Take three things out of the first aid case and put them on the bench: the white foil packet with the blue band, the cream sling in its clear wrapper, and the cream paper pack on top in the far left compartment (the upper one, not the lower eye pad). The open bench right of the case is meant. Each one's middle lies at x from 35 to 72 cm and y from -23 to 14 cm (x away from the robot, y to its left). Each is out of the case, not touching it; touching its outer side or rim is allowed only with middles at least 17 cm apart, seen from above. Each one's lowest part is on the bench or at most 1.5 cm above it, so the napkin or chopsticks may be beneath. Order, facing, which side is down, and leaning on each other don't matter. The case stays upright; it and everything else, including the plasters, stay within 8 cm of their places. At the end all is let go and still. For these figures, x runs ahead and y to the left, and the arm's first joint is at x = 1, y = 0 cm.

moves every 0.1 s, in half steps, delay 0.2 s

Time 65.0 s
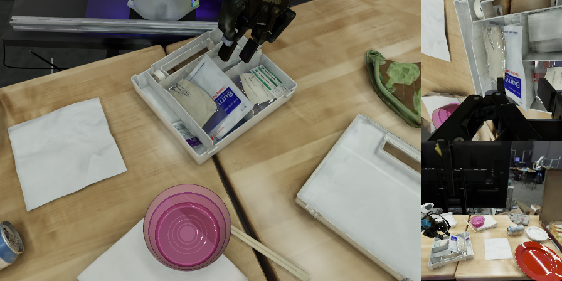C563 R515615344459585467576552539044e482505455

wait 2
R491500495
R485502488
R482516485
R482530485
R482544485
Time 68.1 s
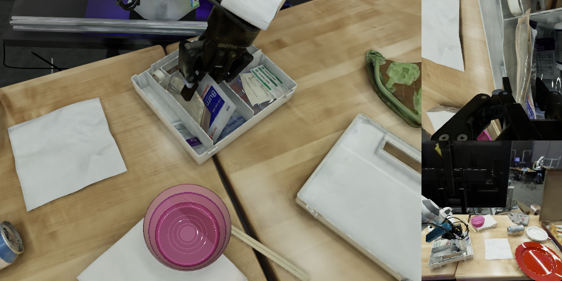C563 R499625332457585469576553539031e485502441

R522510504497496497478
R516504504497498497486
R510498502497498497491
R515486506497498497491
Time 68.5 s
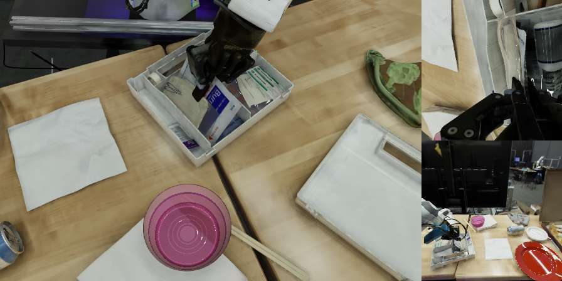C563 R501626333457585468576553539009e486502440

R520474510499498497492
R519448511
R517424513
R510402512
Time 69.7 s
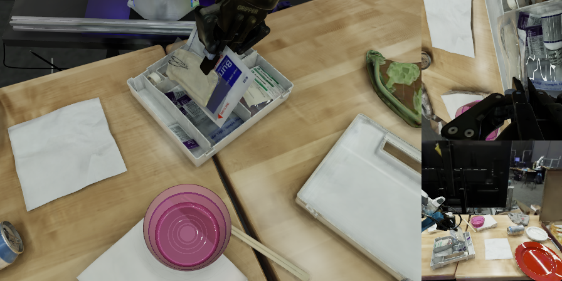C563 R505609334457584467576553537008e482504452

R499498508
R498498506
R499498504
hold
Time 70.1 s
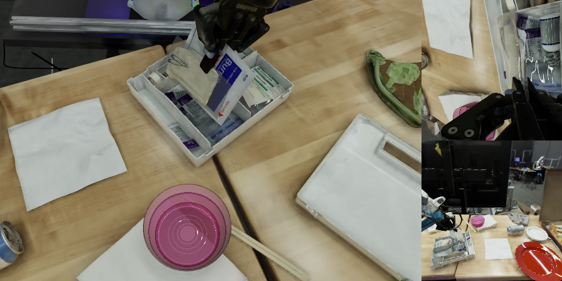C563 R505609335458585468576552539008e482504453

hold
R503502499
R503504497
R503504497
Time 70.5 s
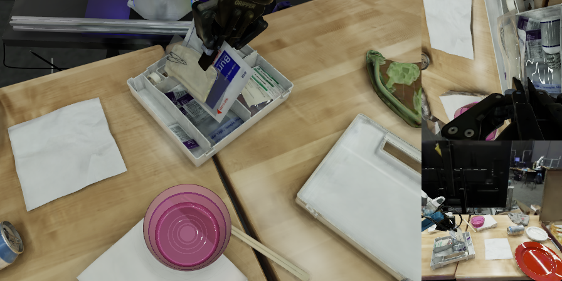C563 R504608335458585467576552539007e481505454

R503502497
R503502497
R503502497
R503502497
R501502498
hold
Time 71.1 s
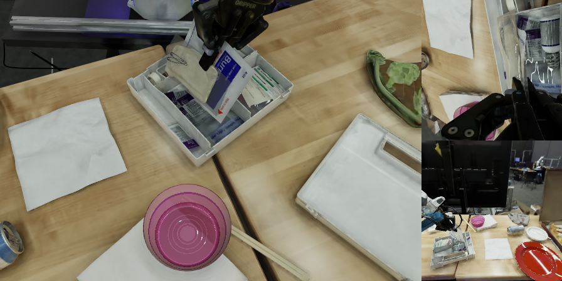C563 R504608335459585467576552539007e481505454

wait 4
R472502490501506496492
R444502479502512494492
R446502480502512494492
R432502475504514495492
R424502474504514495492
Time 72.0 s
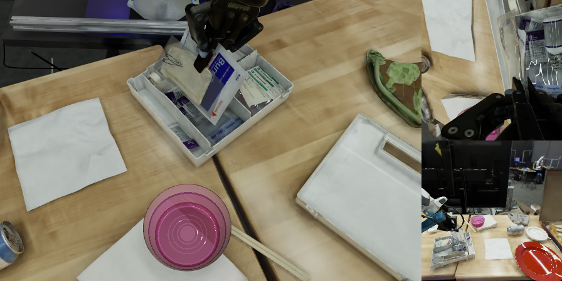C563 R501609334459586469578551537007e481505454

R413502470505516493492
R429500474504512495492
R428500471504512495492
R426498469504512495492
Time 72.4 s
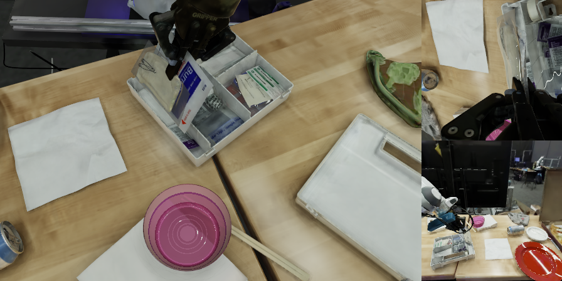C563 R490609331460588474583547530007e481504452

R415496464505514493492
R431494468504512495492
R428496465504512495492
R426496464505514493492
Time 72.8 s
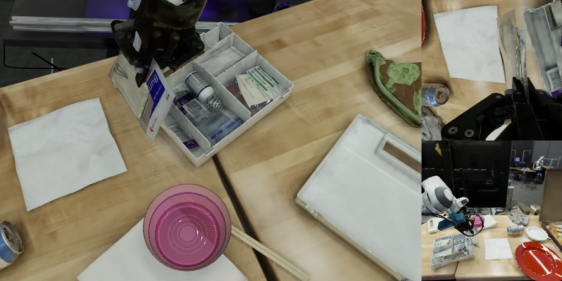C563 R479610328461590478587543525007e481503449

R415496460507516494492
R430496464506512496492
R428502463507512494492
R427506462505514493492
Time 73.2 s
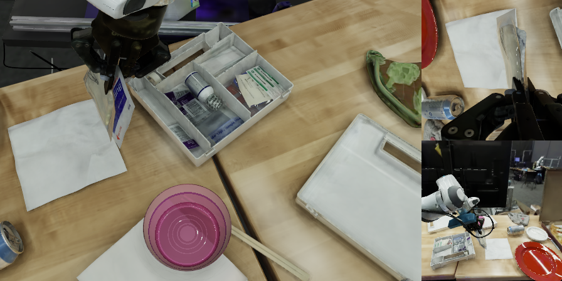C563 R467610325463591483590540518007e480503445

R416510461505516491492
R433506467505512493492
R434520465504510495492
R437532464503508497492
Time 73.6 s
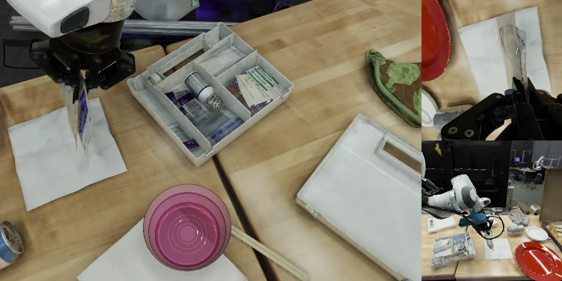C563 R458611321465593487592537513007e478502439

R436540466503506497492
R436556466
R436566466
R451554471
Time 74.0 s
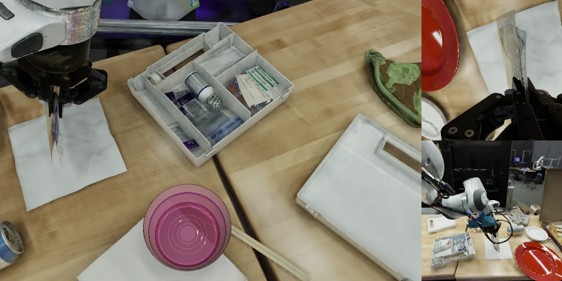C563 R447616318468594490594533507007e476502431

R466538477
R481518482
R482498485500498504514
R479484488500498506512
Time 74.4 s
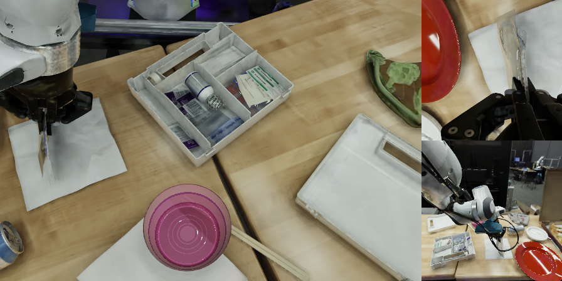C563 R442624316469595491595531506007e474502422

R482474491500498506512
R488470493500498504500
R500476500502498505480
R513482505502498505480
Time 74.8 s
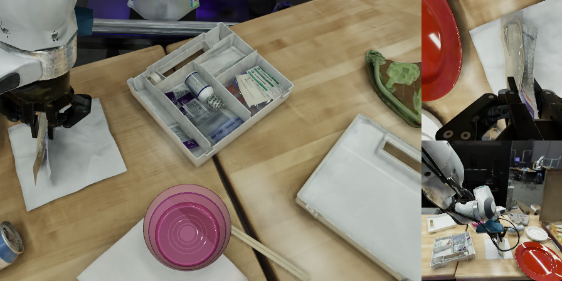C563 R441624314469595491595531506020e474502421

R520478510504498506483
R527474514504498506493
R537472520504500506495
R549472524503502503495
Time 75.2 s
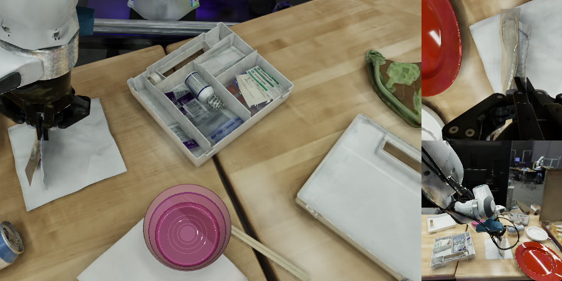C563 R442623313469595490595532507005e474502421

R555482529503502503495
R560494533
R554502533
R546508532503504503495
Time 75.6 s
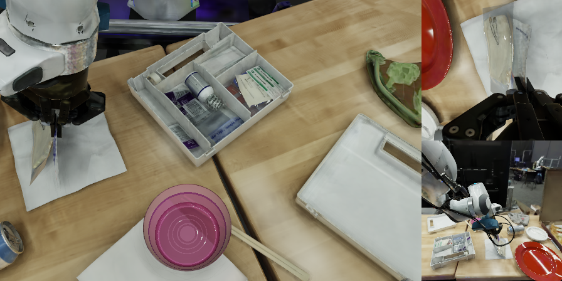C563 R447621314468594490594532509005e475502423

R531508531503506503525
R521506529501506503525
R529514530501504503530
R538518529501504503520
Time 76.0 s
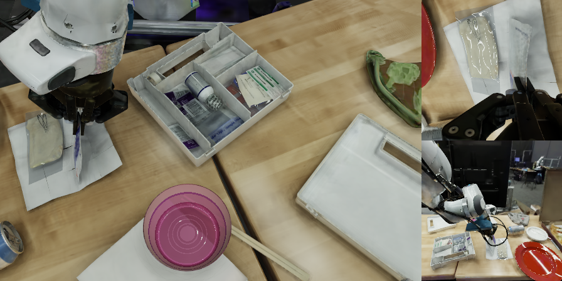C563 R455624316469594490594532509010e476502424

R543518527500502504511
R543516522
R534512517
R527508514
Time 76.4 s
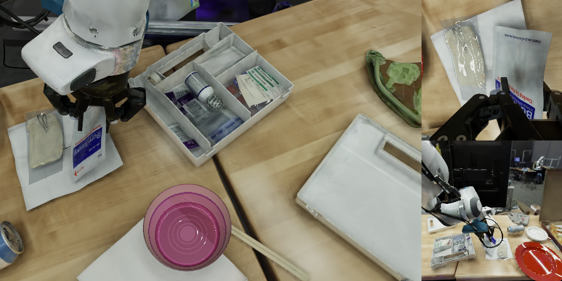C563 R460627319469595492594532508036e477502424

R520506510
R518504509
R517506506
R519506507
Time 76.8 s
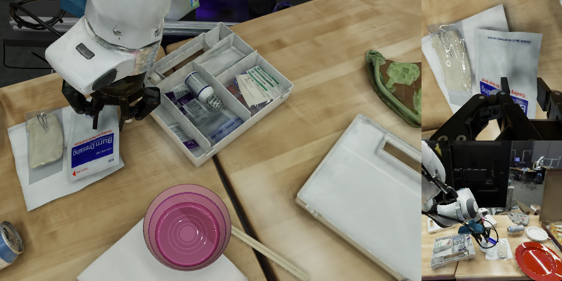C563 R464629321469595493594532508036e478502424

R517506506
R511504504
R506502502
hold
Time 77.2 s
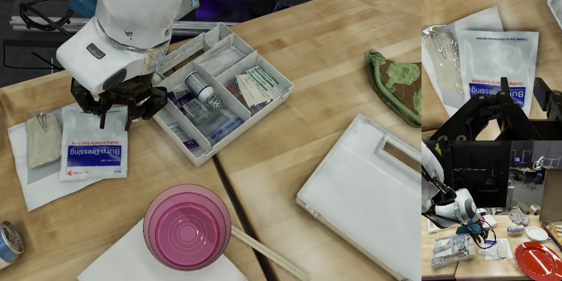C563 R466630322469595492594532508036e478502424

hold
hold
R514472507504498495494
R526446512511498487494
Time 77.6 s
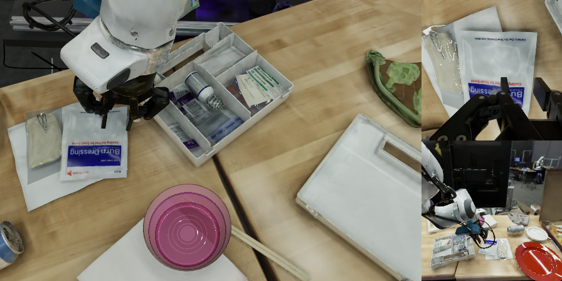C563 R467630322468594492594533508036e478502425

R555424525522494476491
R578408537529492468500
R593424543530490466500
R598448547530488466500
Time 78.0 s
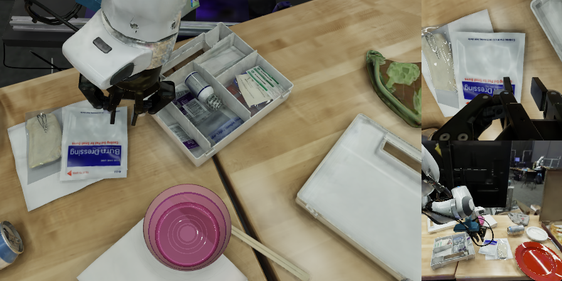C563 R471626323473596496596527509027e478502427

R598470547527488467500
R596484546529490468500
R596488546529490468500
R597488542529490468500
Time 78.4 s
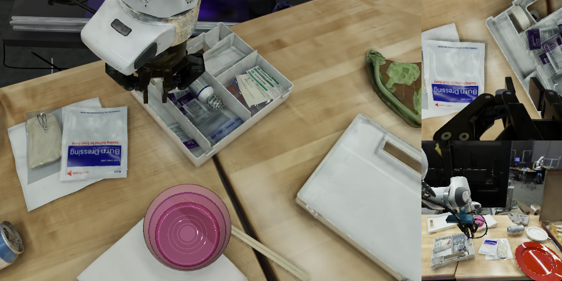C563 R485619329487599507598512515025e478502431

R599490539527490467500
R601492537528490465500
R596494533527490467500
R574492525522492474500
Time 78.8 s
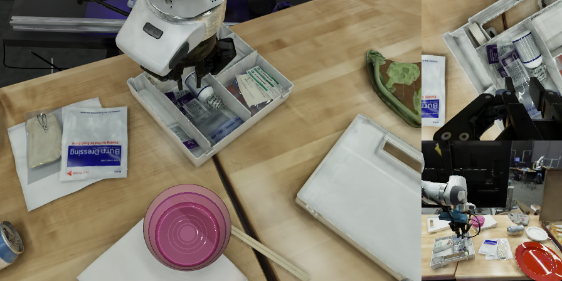C563 R499619336499598517598498519025e478502431

R563496519519494477500
R556500516517494478500
R554502516516494480500
R548502514515494482500
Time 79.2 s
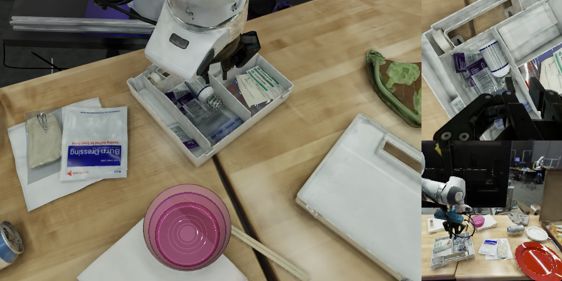C563 R509620340507596525597487520025e479502428

R545498512513494483500
R540496508513494483500
R538494508512494485500
R535492509510496485500
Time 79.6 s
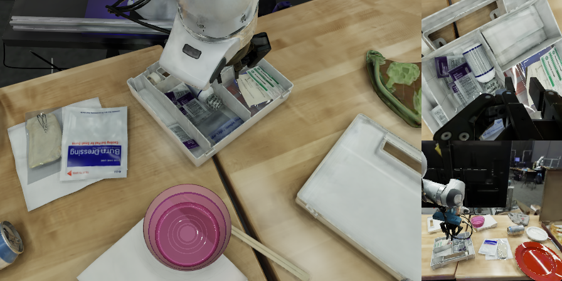C563 R514622342511595529596482520025e479502425

R535492509510496485500
R533492508510496485500
R528490506509496486500
R524490505509496488500
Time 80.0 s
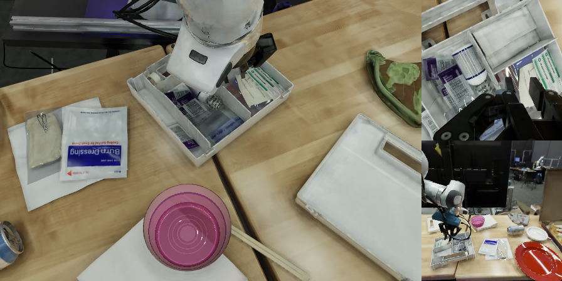C563 R516623343514594531596479520025e480502424

R521488501506496489500
R519486501506496489500
R519484501506496489500
R519484501506496489500
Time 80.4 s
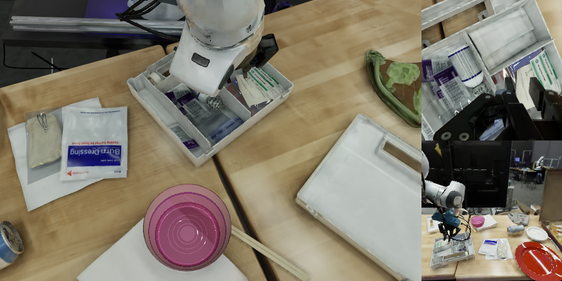C563 R517624343515593532595478520025e480502423

R515488499505496491500
R509492499504498495500
R503498499
hold
